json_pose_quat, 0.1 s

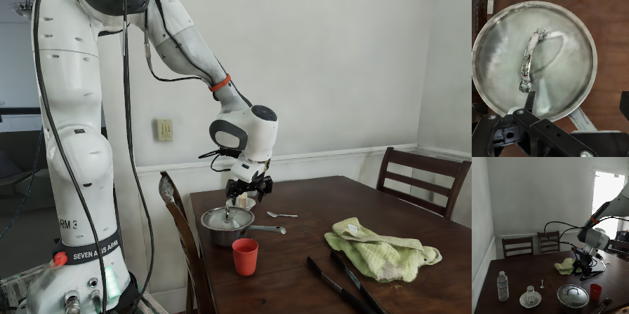R 448 -71 162, 21 41 -89, 87 -50 -2, 88. Camera -137 -623 498, 68 70 -22, 71 -71 -3
{"arm": {"position": [0.448, -0.071, 0.162], "rotation": [0.128, -0.841, -0.486, -0.200], "gripper": 0.088}}

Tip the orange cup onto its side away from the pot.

{"arm": {"position": [0.421, -0.099, 0.169], "rotation": [0.143, -0.830, -0.481, -0.243]}}
